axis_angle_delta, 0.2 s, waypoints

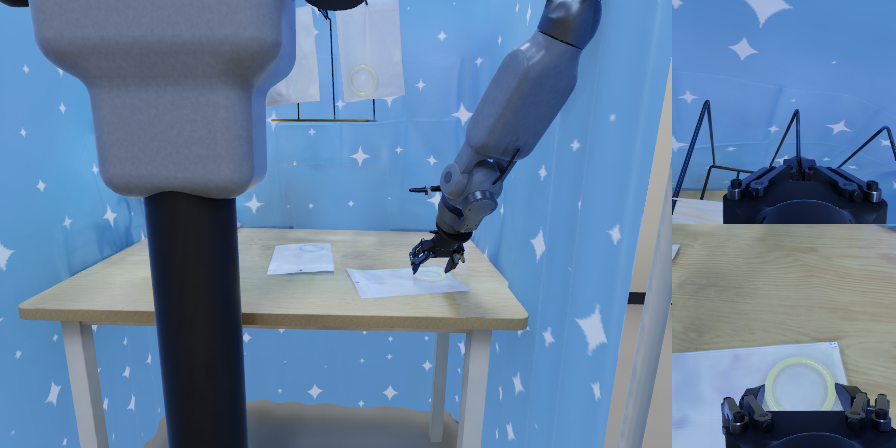R 310 -422 14, 64 9 -77, 15 -99 0, 76. L 616 -162 635, 62 -30 -73, -13 -95 27, 5. Camera -609 -239 339, 97 4 -23, 4 -100 0

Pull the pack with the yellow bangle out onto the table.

right position: 0.0 0.0 0.0; rotation: 0.22 -0.29 -0.93 0.8; gripper: 8.9
left position: 0.0 -0.1 0.0; rotation: 0.67 0.52 -0.53 0.1; gripper: 0.0
